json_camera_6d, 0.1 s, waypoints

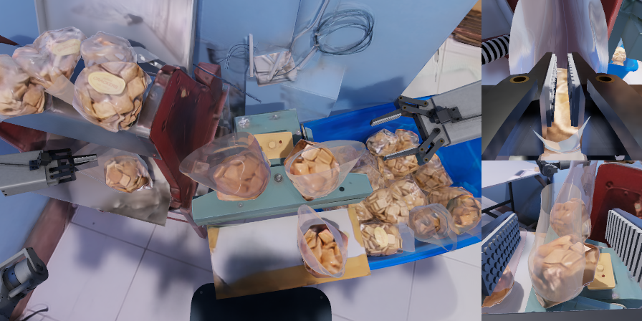R 270 -40 647, -94 30 14, -27 -94 22, 64. L -388 1 879, 91 -18 39, 36 81 -46, 8. Camera 896, 0 -36 -93
{"right": {"position": [0.270, -0.040, 0.647], "rotation": [-0.197, -0.167, -0.966, -0.267, -0.939, 0.216], "gripper": 0.064}, "left": {"position": [-0.388, 0.001, 0.879], "rotation": [0.231, -0.557, -0.798, 0.356, 0.811, -0.463], "gripper": 0.008}}

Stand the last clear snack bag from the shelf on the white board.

{"right": {"position": [0.269, -0.040, 0.648], "rotation": [-0.197, -0.174, -0.965, -0.268, -0.937, 0.223], "gripper": 0.065}, "left": {"position": [-0.390, 0.002, 0.879], "rotation": [0.233, -0.558, -0.797, 0.356, 0.811, -0.464], "gripper": 0.007}}
